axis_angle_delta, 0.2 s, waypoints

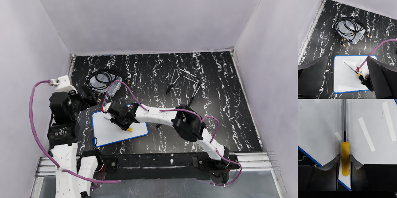R 201 181 26, 20 42 -88, 88 -47 -3, 19. L 237 327 289, 92 11 -37, 18 -97 18, 88. Camera -176 30 968, 50 1 -87, -2 -100 -2

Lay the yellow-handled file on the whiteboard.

right position: 0.7 0.5 -0.3; rotation: 0.32 -0.68 -0.66 3.0; gripper: 0.0
